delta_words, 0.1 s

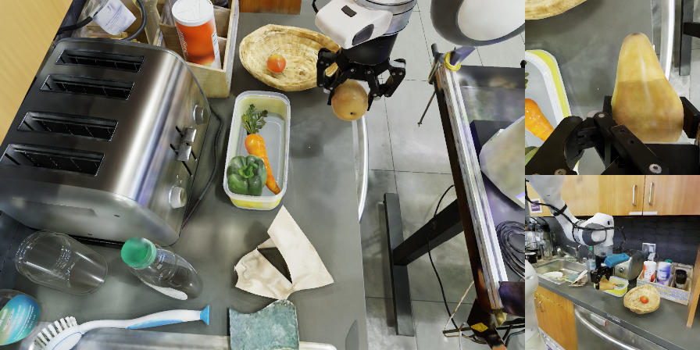R 158 486 402, 0 100 -6, 98 -1 -21, 63. Camera 607, 0 89 46, 100 0 0

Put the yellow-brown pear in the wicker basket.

R left 2 up 1 away 3 tipaway 0 close 41
